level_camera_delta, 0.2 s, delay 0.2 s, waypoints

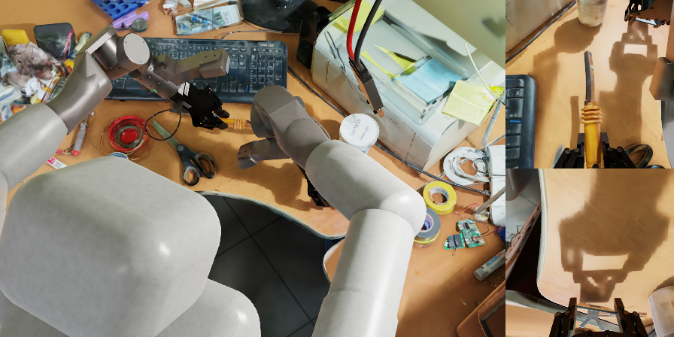R 153 1146 592, 42 90 -10, 25 -1 97, 47. L -62 1099 733, 66 74 -7, -11 0 -99, 19. Camera 1168, 0 87 49, 100 0 0

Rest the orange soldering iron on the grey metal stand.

R494516501499499500515 L500500500500500500488
